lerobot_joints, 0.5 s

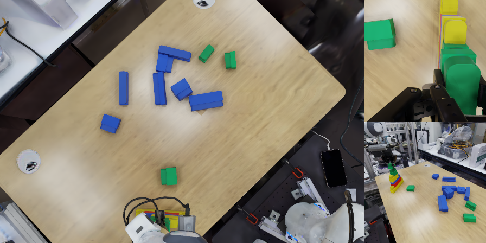R joints 17 -2 24 -128 -1 127 0, 389 344 225, 1 -3 -100, -67 74 -3, 31. Camera 520 119 1339, 5 -5 -100, -71 -70 0
{"j1.pos": 17.4, "j2.pos": -2.1, "j3.pos": 24.5, "j4.pos": -127.9, "j5.pos": -1.1, "j6.pos": 126.5, "j7.pos": 0.0, "grip.pos": 35}

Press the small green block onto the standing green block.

{"j1.pos": 17.6, "j2.pos": 0.3, "j3.pos": 24.6, "j4.pos": -128.2, "j5.pos": -0.5, "j6.pos": 129.8, "j7.pos": 0.5, "grip.pos": 0}
